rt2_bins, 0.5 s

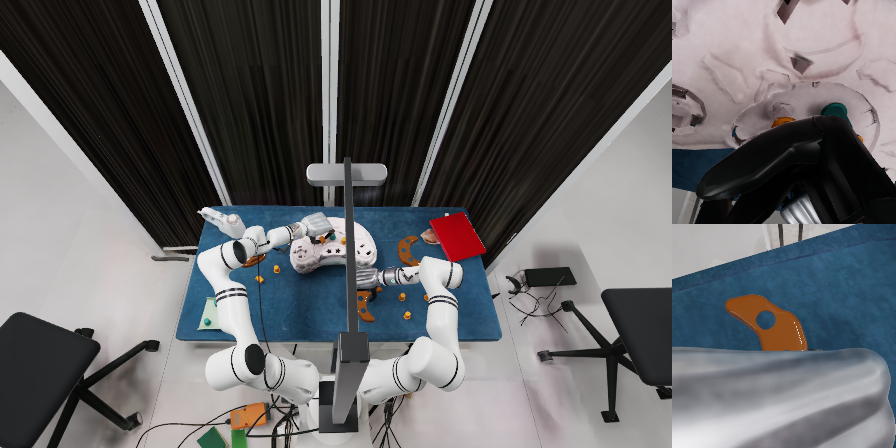R 345 -95 28, -49 10 -87, 28 96 -5, 62, tips -18 86 129, -30 136 144, -35 81 101, -52 80 94, -58 82 63. L 520 57 154, -12 -22 -97, 55 -82 12, 16, tips 7 95 118, 24 110 143, 29 81 92, 42 77 76, 60 72 74. Camera -174 23 1278, 56 -1 -83, 1 -100 2

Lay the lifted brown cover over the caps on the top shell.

0 128 127 119 128 126 128 116 128 128 128 128 128 128 128 128 128 128 128 128 128 128 128 127 128 121 143 139 129 255 128 128 128 128 128 128 128 128 128 128 128 128 128 128 128
